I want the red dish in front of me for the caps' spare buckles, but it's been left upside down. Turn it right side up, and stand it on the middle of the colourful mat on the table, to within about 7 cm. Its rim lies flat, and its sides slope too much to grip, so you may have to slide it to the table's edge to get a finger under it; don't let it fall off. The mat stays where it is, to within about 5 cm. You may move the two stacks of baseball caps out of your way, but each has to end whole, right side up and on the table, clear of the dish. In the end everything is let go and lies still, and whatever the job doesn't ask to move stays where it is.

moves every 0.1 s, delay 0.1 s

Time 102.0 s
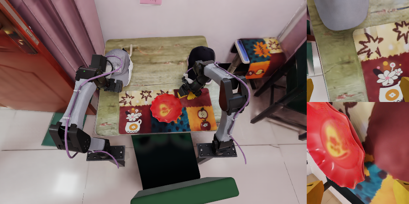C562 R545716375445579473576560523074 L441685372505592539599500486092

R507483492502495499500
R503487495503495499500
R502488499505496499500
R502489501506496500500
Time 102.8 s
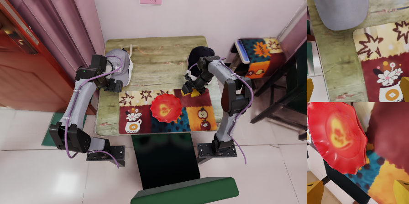C562 R547712373447580472576559527074 L441685372505592539599500486092

hold
hold
hold
hold
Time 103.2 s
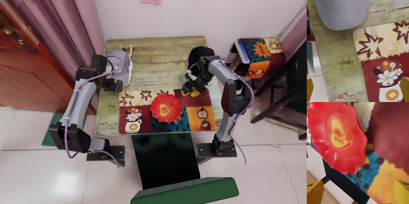C562 R547712373448581472576559528074 L441685372505592539599500486092

hold
hold
hold
hold
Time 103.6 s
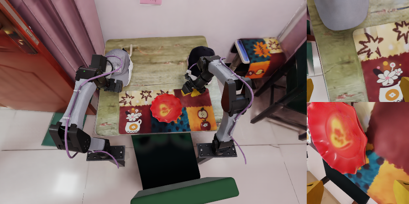C562 R547712373448581472576559528074 L441685372505592539599500486092

hold
hold
hold
hold
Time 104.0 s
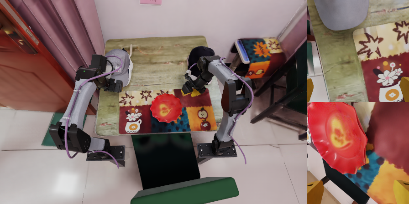C562 R547712373448581472576559528074 L441685372505592539599500486092

done
